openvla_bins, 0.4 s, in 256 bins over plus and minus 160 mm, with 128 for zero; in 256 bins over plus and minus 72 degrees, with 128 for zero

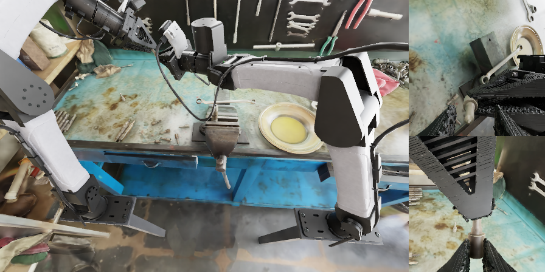R -134 -244 527, -86 -30 42, 45 -82 34, 13. L -162 -265 504, 70 23 68, 68 8 -72, 33. Camera 563, -3 -56 -83

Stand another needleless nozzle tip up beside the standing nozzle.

128 128 128 128 128 128 0 128 128 128 129 128 128 0
